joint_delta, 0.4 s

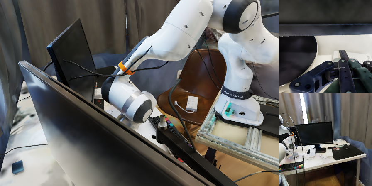R joints 72 45 -10 -101 154 150 22, 328 683 64, 21 84 -50, 97 -22 3, 0. Camera -25 877 588, 48 -71 -51, -83 -56 0

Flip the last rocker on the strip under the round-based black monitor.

R501524500527510519503501
